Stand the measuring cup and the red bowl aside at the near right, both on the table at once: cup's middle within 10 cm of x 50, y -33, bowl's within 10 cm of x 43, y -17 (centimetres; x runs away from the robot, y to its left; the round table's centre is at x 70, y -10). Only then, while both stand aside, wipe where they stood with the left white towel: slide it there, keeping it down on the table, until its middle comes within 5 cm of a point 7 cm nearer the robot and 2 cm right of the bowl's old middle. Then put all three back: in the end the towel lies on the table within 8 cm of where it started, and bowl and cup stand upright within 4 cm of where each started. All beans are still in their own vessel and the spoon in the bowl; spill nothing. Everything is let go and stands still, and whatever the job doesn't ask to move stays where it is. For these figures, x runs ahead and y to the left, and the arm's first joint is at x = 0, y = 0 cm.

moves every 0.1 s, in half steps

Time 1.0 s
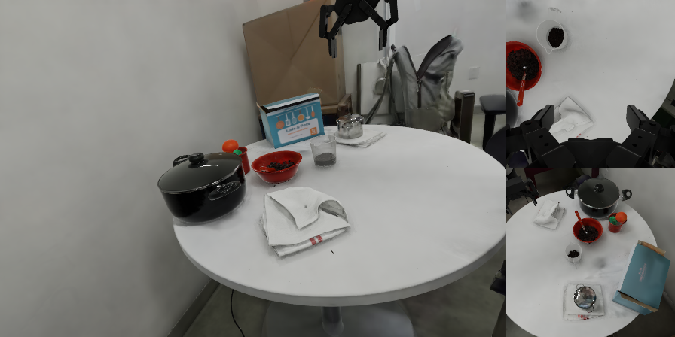C523 R555515400497600504587505451085

R466668642501542504500
R472672623499540504500
R478668603499536504500
R483654582499532504500
R486632560499526504500
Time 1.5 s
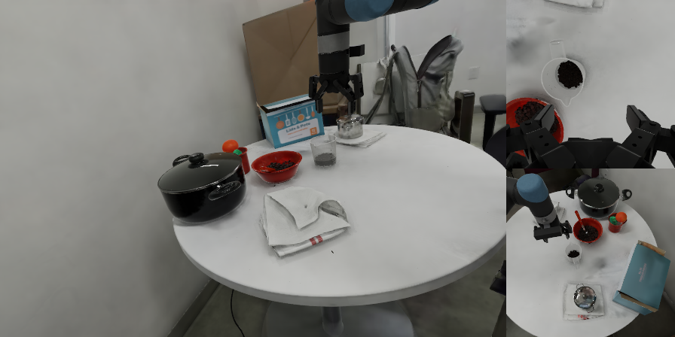C523 R549552425495600506569508428085

R493604541499520503500
R495566523499512503500
R499532509
R500510500
R501504497
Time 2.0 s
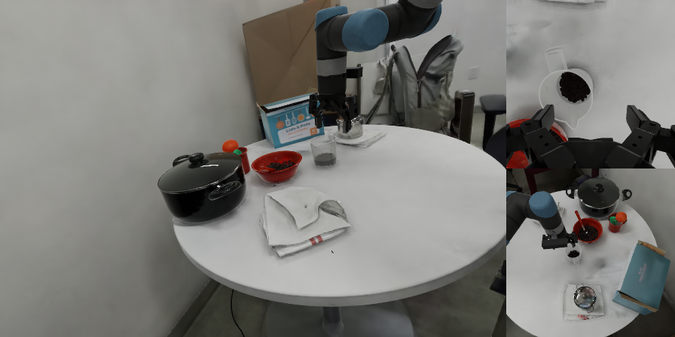C523 R548562429494600507563509423085

R501504497
R501504497
R501504497
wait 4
R500514500499500498460
R501524502500500500460
R501532504500500500460
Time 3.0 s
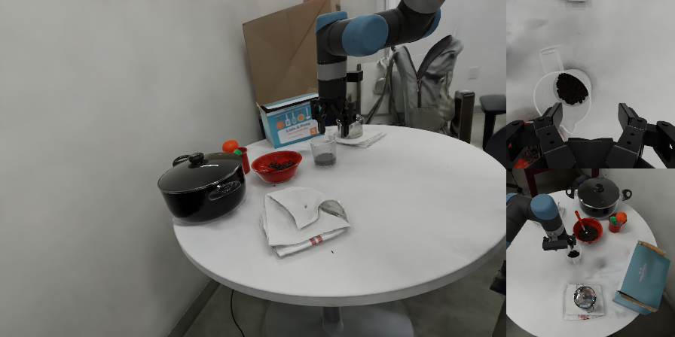C523 R548565429494600506563508423058

R499532504502500499474
R499532504502500499489
R497532505
R499532503
R499522503
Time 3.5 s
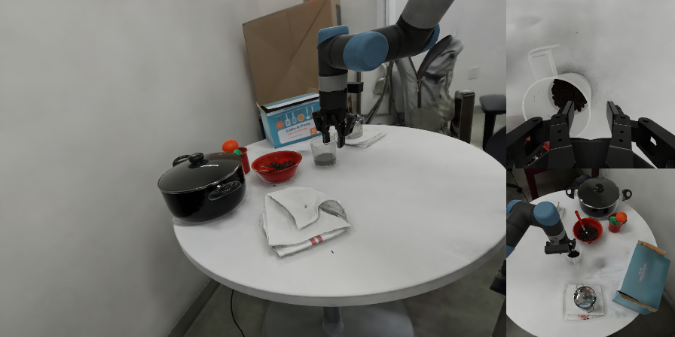C523 R548573430494600507563509423040

R499516503
R497514503
R497512503500500500494
R499506503500500500494
R499498503500500500487
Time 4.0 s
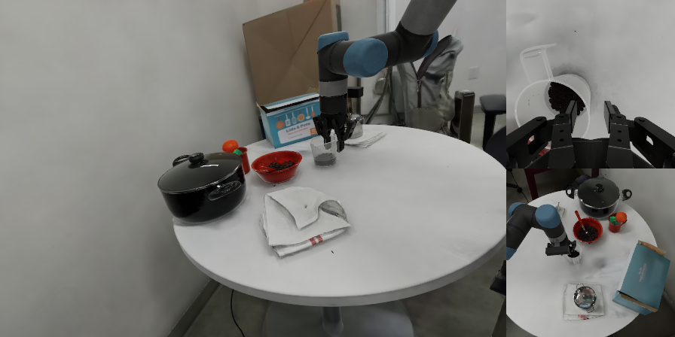C523 R548576430494600506563508423033

R499498503500500500492
R499498503500500500481
R497498503502500499488
R499498503502500499476
R499498503500500500486
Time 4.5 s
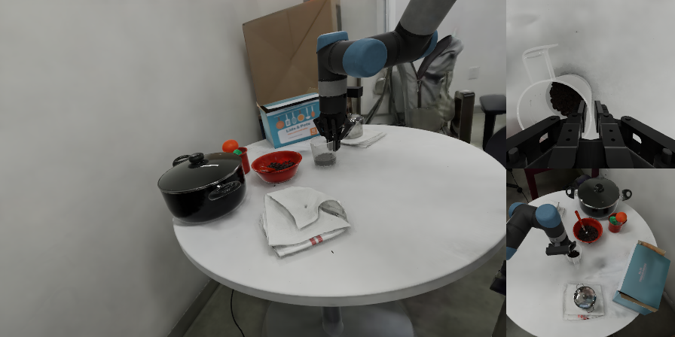C523 R548575430495600507563509423008

R500500500500500500488
hold
hold
hold
R500494500
R500490500
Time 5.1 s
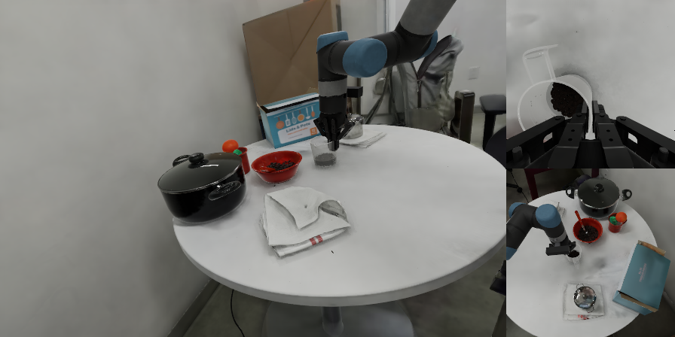C523 R548575430495600507563509423004

R500478500
R501468502
R499460503
R499458503
R499468504
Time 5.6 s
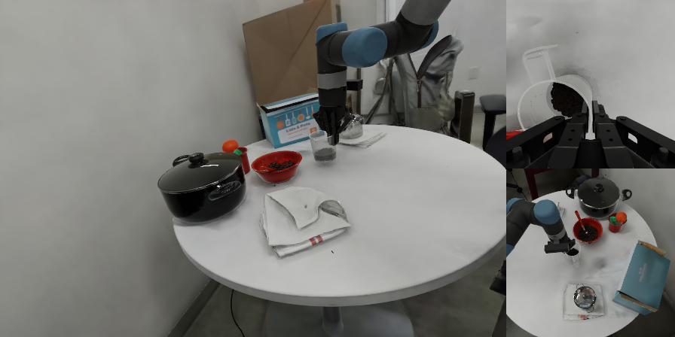C523 R548570430495600506563508423004

R499466504
R499464504
R499456504
R499458504
R499468504
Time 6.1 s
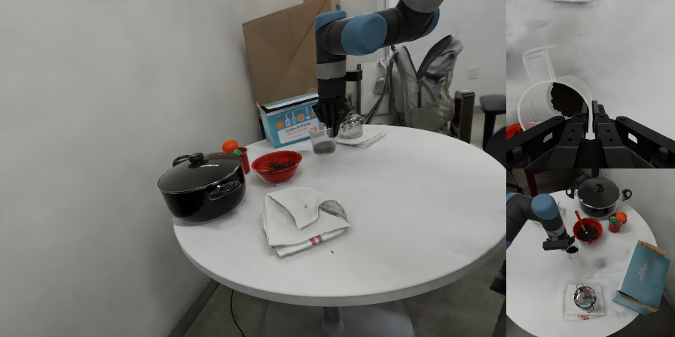C523 R548564430495600506563508423004

R499478504
R499488504
R499488504
R499490504
R499490504
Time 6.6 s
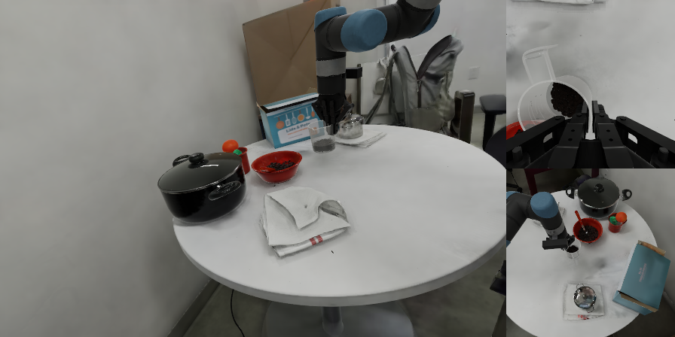C523 R548562430495600506563508423004

R499494503
R499496503
hold
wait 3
R534504501
R617516502
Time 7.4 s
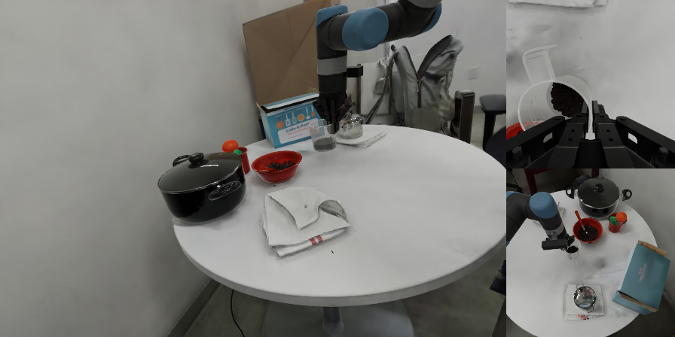C523 R552562431495600507563509423004

R721530491
R788538465
R695526465
R681524447
R660522437
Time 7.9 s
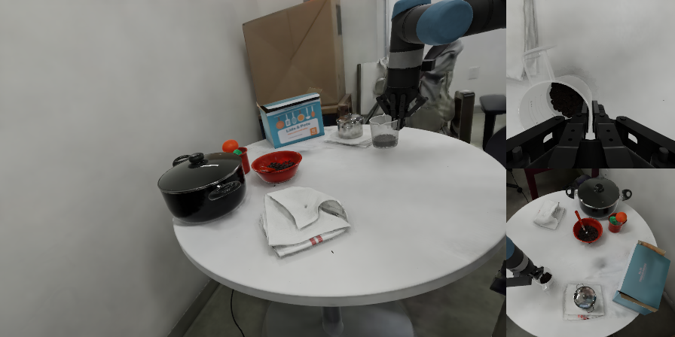C523 R599568423495600507563509423004

R665522431
R573510465
R518504490
hold
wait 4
R499514498
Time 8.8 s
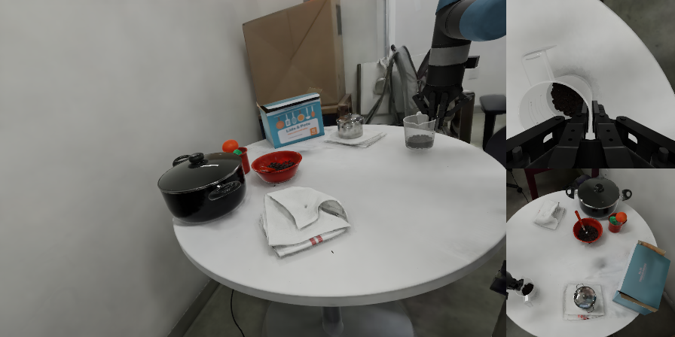C523 R614570417495600507563509423004

R499526498
R499532498
R499524498
R499518498
R499512496
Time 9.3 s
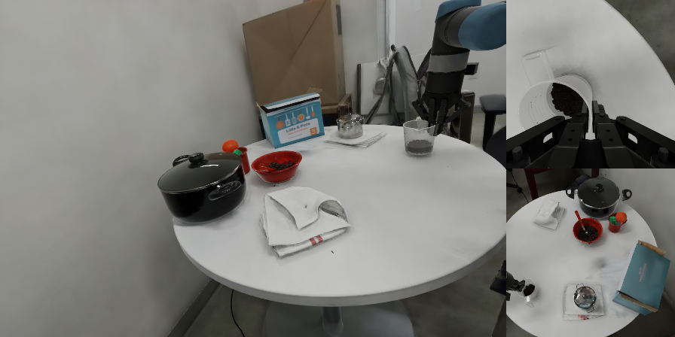C523 R614574417495600507563509423004

R499510496
R499506496
R499506498
R499506498498500501514
R499506498498500501511
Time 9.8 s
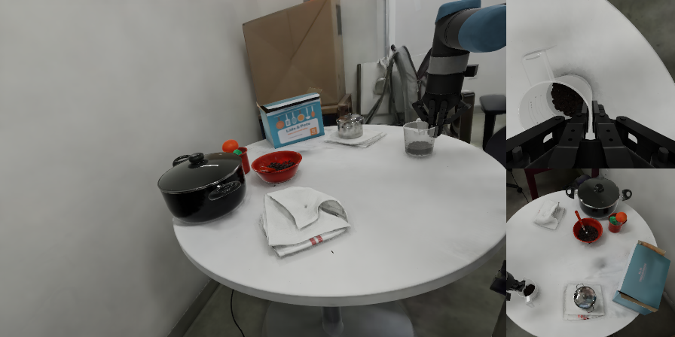C523 R614575417495600507563509423010

R500502500500500500526
R500500500500500500514
R500490500500500500523
R501480497500500500510
R502468499500500500508
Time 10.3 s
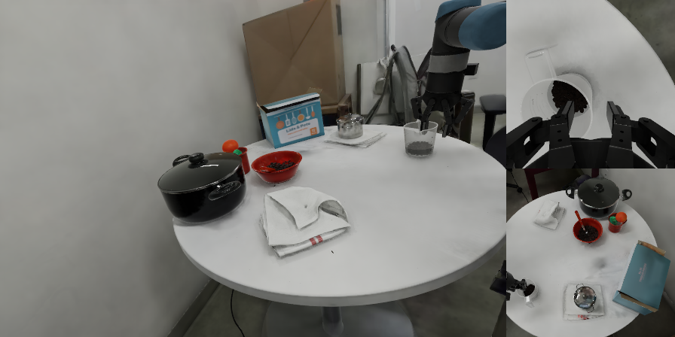C523 R614574417494600506563509423040

R502464499
R502462499
R504466501
R504466501
R503464501
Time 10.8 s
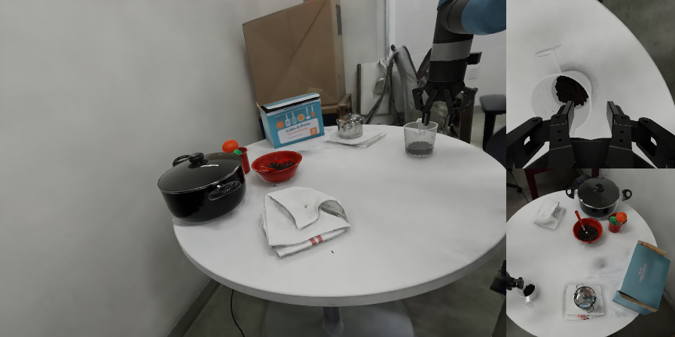C523 R614567416494600506563508423040

R501460502
R501460504
R503460503
R503460503
R501470504
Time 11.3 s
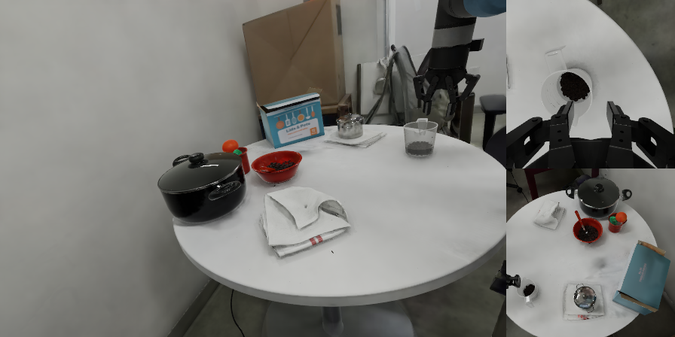C523 R614560416494600506563508423040

R501482504
R501492502
R501494502
R501494502
R501496502
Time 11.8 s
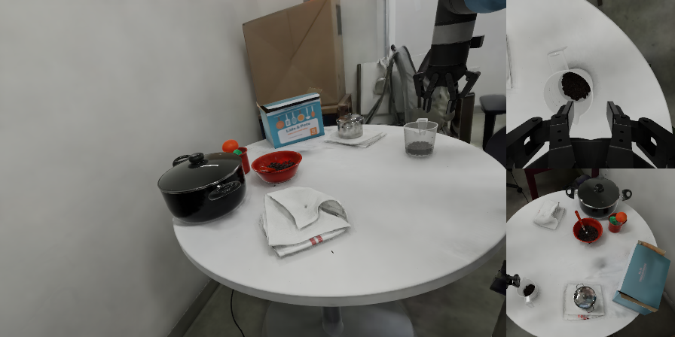C523 R614558416494600506563508423040

hold
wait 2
R478502510503496501500
R417512535510490503500
R328526559516482509500
R243540564522476516500
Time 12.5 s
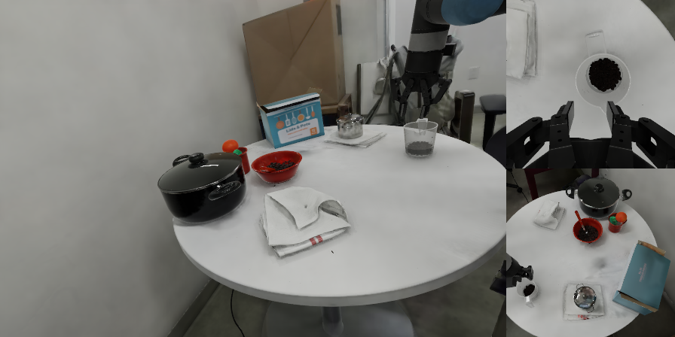C523 R595560423490599513568516428040

R183548544522470522500
R284536516514480516500
R277536491512480517500
R270538468511478520500
R297534470508480516500
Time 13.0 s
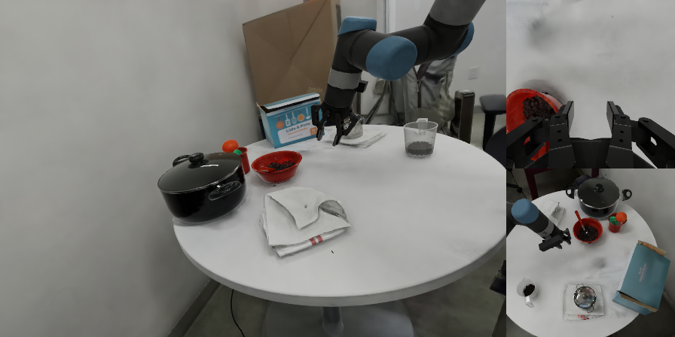C523 R538568425472593522576536446040

R349528460505484513500
R401520468503490508500
R416518471503492508500
R480510490
R501508496
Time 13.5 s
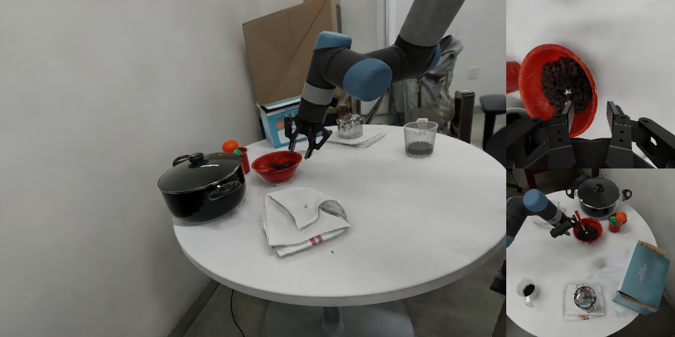C523 R520570420465591522577541451040

R501508496
R501508497
R501508497
R499506498
hold
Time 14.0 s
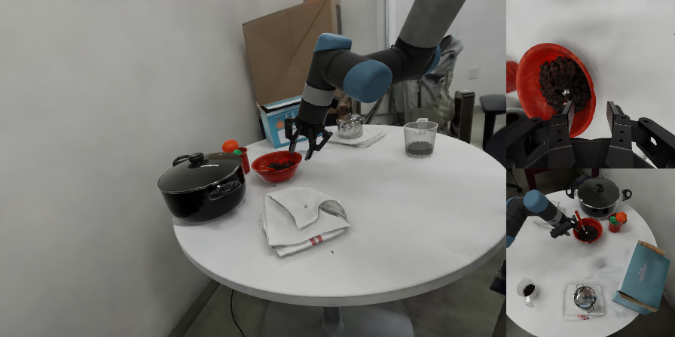C523 R520571420465591522577541451040

hold
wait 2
R496512501
R493522504
R489530506
R488528508
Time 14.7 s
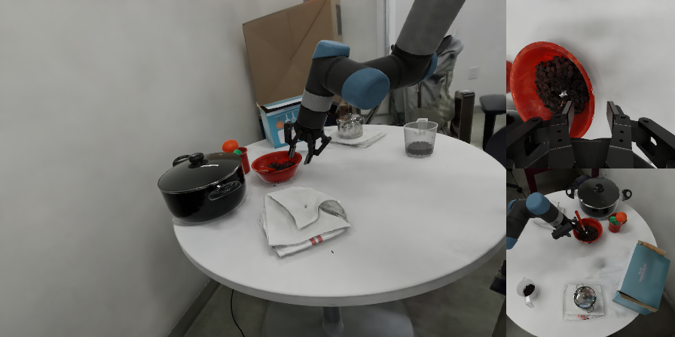C523 R519575420466591522577541451040

R488528508
R488526508
R491518505
R491514505
R494514506
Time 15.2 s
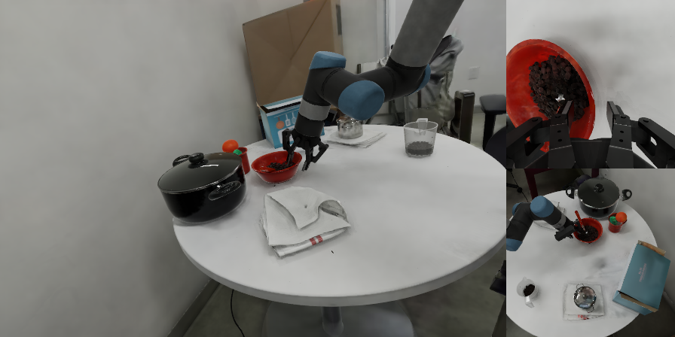C523 R517580421466591522577541451040

R494512506500500500494
R497506503500500500494
R498500501500500500487
R500498500500500500492
R500498500500500500481
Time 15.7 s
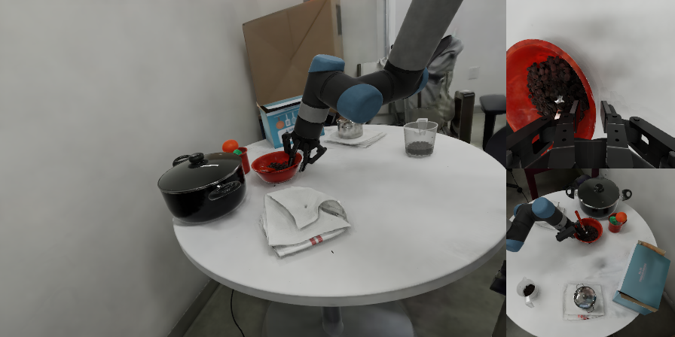C523 R517581422466591522577541451025

R500500500500500500488
R498498501500500500476
R498498501500500500486
R500498500500500500488
R501498502502500499494
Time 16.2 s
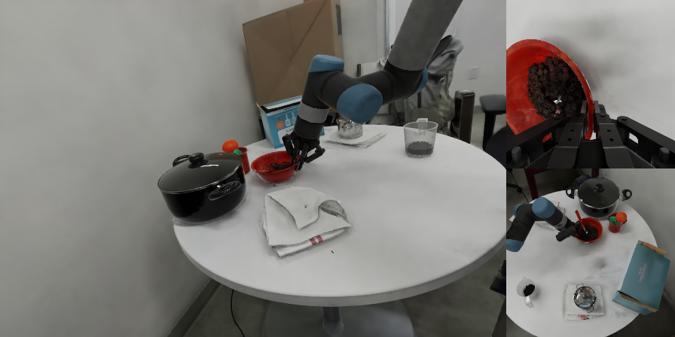C523 R516581422466591521577541451006

R501498502502500499494
R501498502500500500494
R500494500
R500488500
R500476500
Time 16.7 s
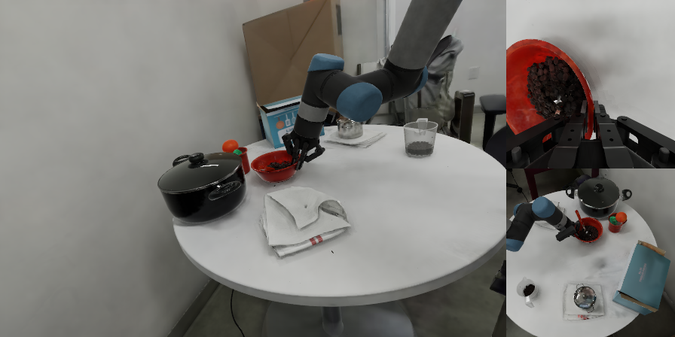C523 R517580422466591521577540450006

R501468502
R501464502
R501464502
R500464500
R500474500
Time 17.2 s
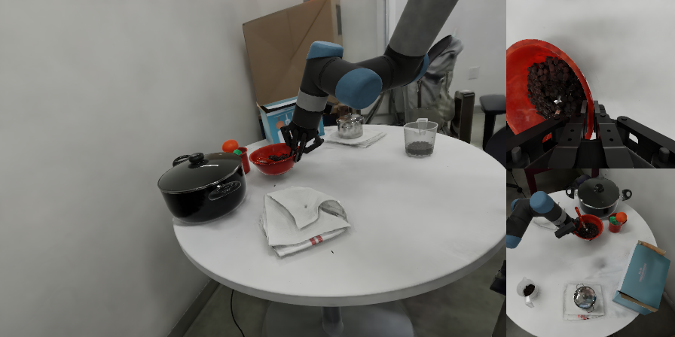C523 R517574422466591521577540450006

R500486500
R500496500
R500496500
hold
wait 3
R517500501
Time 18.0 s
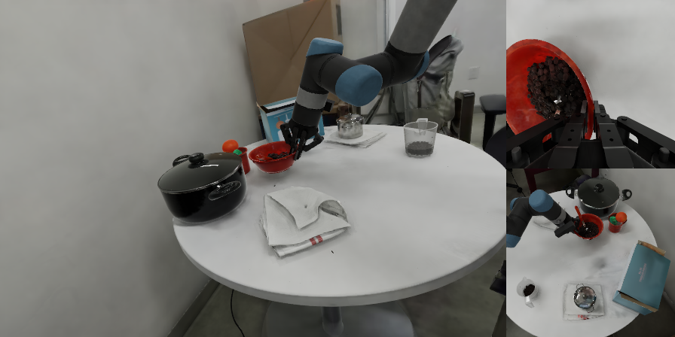C523 R517572422466591521577540451006

R566504496
R633508487499500498494
R692510469499500496494
R726508444
R735506416
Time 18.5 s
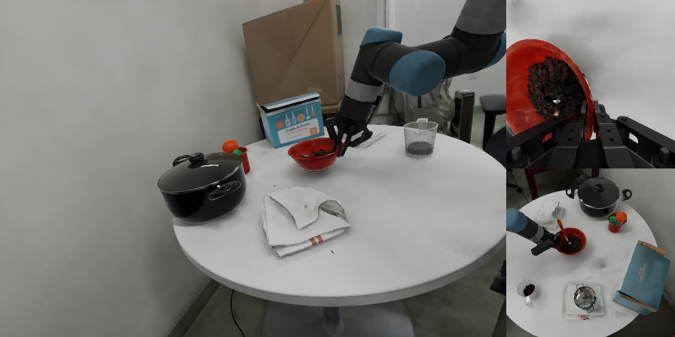C523 R553574414468592520578538450006

R722502389
R692500369
R654496363
R613494373503500503494
R575492398
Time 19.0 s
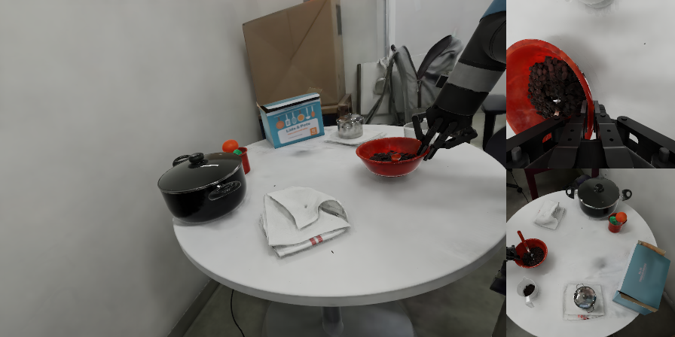C523 R590574385467592521577539450006

R540494438
R516496473
R503498495
hold
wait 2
R501512502
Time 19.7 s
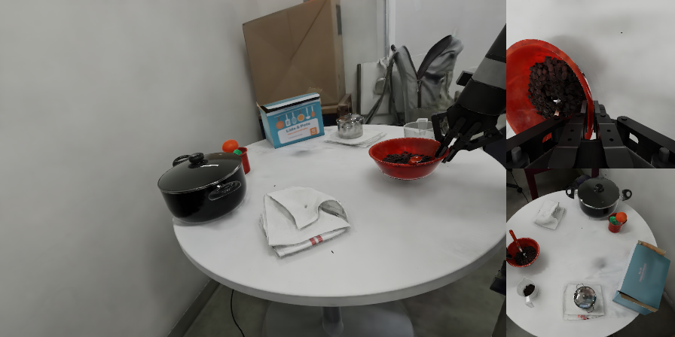C523 R594574380466592522577540451006

R501524502
R501534502
R500534500
R500528500
R500520500
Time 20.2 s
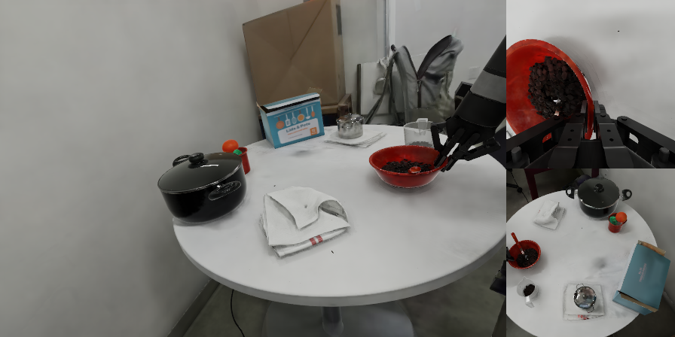C523 R594579380466592522577540451006

R500514500
R500510500
R500506500
hold
hold
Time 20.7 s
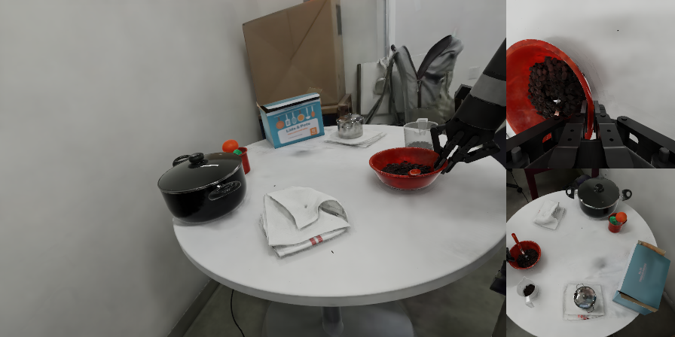C523 R594580380466592522577540451006

R500504500499500503514
R500504500499500503510
R500504500500500500524
R500502500500500500513
R503492497500500500523
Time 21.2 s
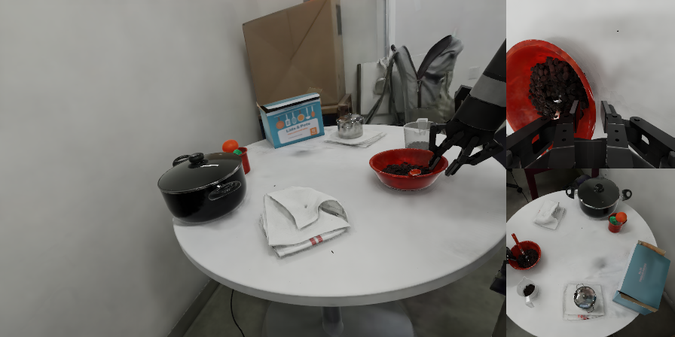C523 R594581380466591522577541451028

R506482494498500501514
R510472492500500500510
R513470494
R512468492
R511472494
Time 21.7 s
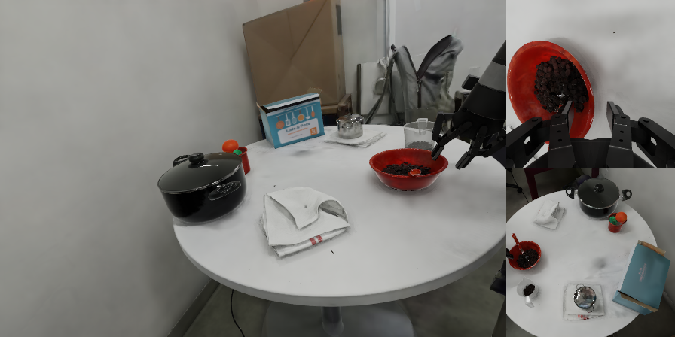C523 R596575378465591521577541451040

R507470496502500499538
R505470496502500499538
R503466497500500500535
R503466497500500500522
R504464499500500500510
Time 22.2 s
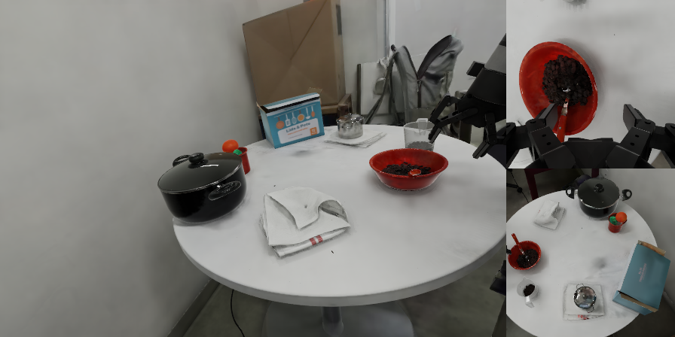C523 R597568378465591521577541451078

R506464498
R504476499
R502488499
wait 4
R497500503501496497500
R484502508503484495500
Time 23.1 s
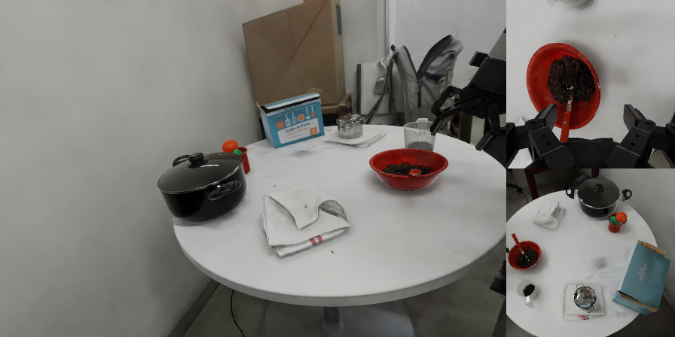C523 R597565378466591522578540452078

R463506517503466490500
R441510524504446486500
R419512530504430482500
R398512530507416478500
R376510527509404476500
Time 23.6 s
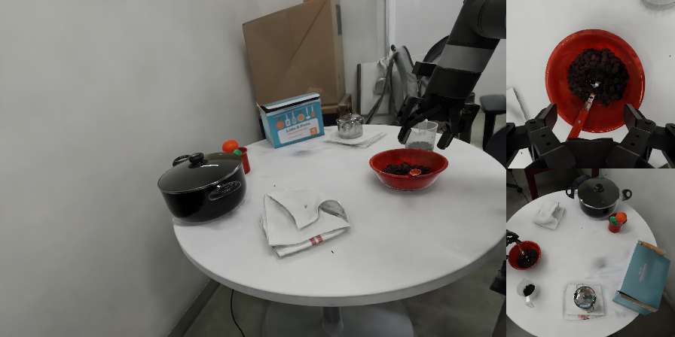C523 R580566384470595510595530498078

R355510520511396475500
R336508509511390475500
R322508497511386477500
R314506481509386478500
R313504464510390480500
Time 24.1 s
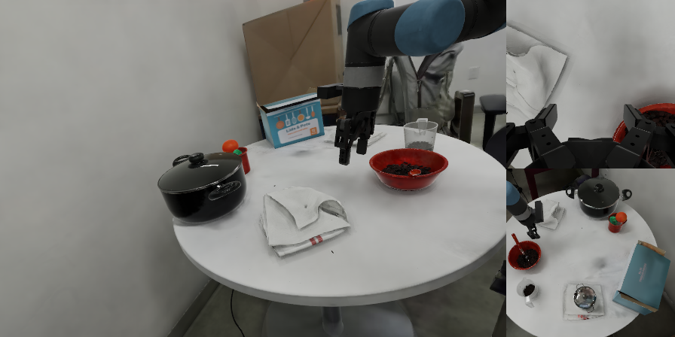C523 R542567384485599499565511575078

R318502450510396480500
R330500440509404482500
R349500435507414483500
R375500437504430488500
R409502449505446490500
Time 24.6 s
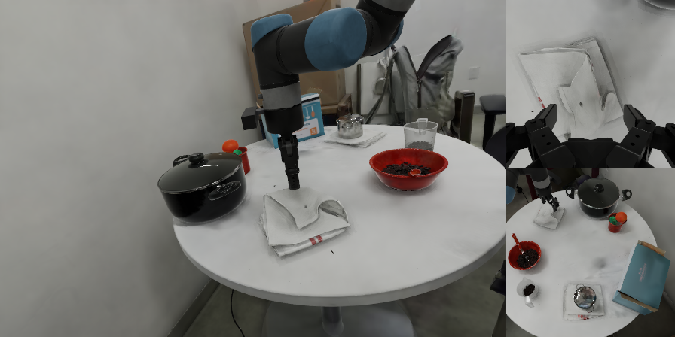C523 R507566371498600499503501600078

R444504466502468493500
R475506483501486496500
R494506496
R501506497
R501506497
R501506497
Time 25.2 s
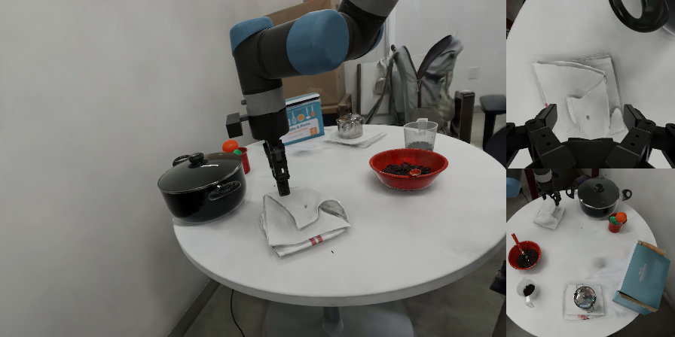C523 R502566368500600500493500600078

R499504498
hold
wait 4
R500512500
R503524501
R503534501
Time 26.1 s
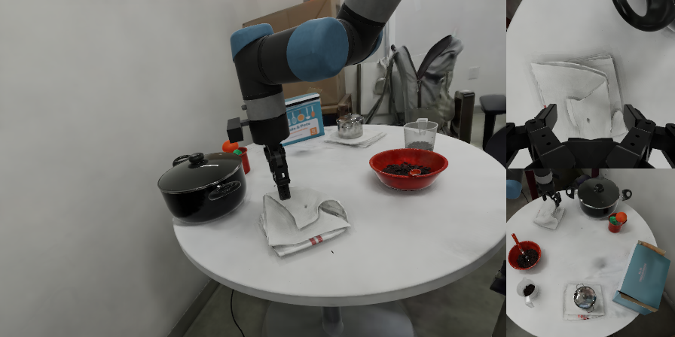C523 R502569368500600500493500600078

R502534499
R502534499
R502534499
R504534499
R504530501
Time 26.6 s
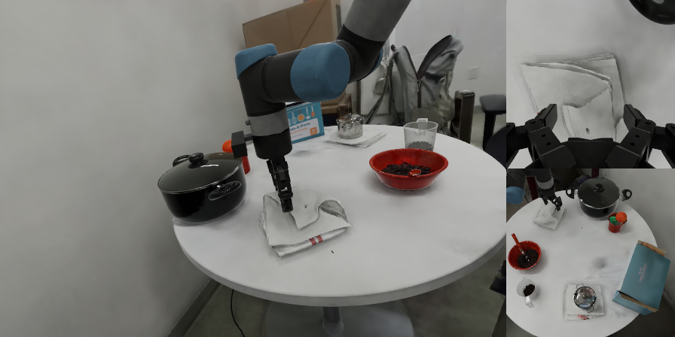C523 R502576368500600500493500600078

R504526501500498500492
R503524501500498500492
R502516499500500500483
R502508499500500500490
R502502499500500500480
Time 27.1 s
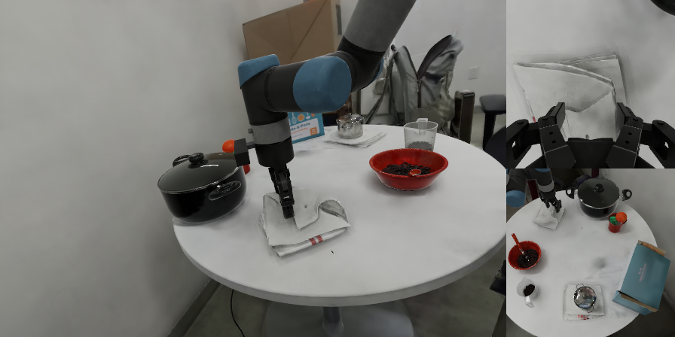C523 R502579368500600500493500600059

R502502499500500500489
R502502499500500500480
R502502499500500500490
R503502508500500500491
R503502514
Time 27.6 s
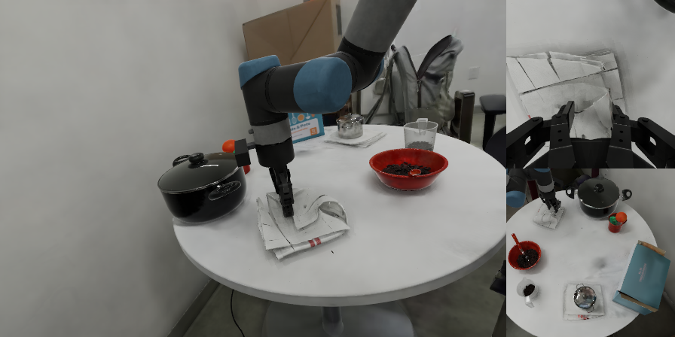C523 R502580368500600500492500600039

R504500524
R504500530
R506500536
R506500536
R505500534
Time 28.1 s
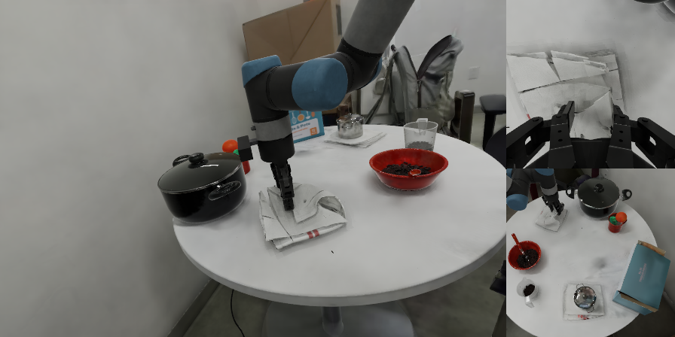C523 R503580375500600500493500600039

R505498534
R505500534
R504498530
R504500530
R504498530
